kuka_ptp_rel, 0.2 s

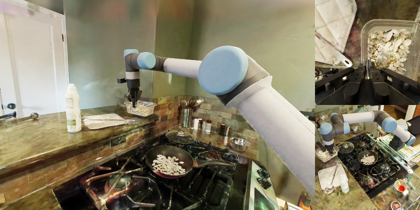R joints -189 -42 34 -85 -99 -19, 823 -28 264, 3 -16 -99, 18 -97 16, 3. Camera 258 483 414, 60 -78 -19, -78 -62 7

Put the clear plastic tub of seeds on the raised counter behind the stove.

PTP_REL {A1 -0.02, A2 -0.18, A3 0.95, A4 -0.81, A5 0.01, A6 -0.02}
GRIP(0.1)
